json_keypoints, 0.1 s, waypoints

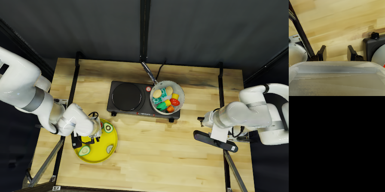R -45 -303 201, 0 0 -100, 26 96 0, 46. L -66 265 26, 15 4 -99, -95 -25 -15, 65. Camera -204 3 1084, 31 1 -95, 7 -100 1
{"right": {"points": [-45.0, -302.7, 321.2, -53.8, -334.4, 201.2, -36.5, -271.0, 201.2]}, "left": {"points": [-83.3, 260.3, 144.5, -106.1, 254.5, 19.4, -24.9, 276.2, 32.5]}}

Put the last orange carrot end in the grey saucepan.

{"right": {"points": [-44.9, -301.6, 322.0, -53.6, -333.7, 202.1, -36.6, -270.1, 201.9]}, "left": {"points": [-83.0, 263.3, 142.3, -101.9, 258.0, 17.8, -28.3, 277.8, 29.7]}}
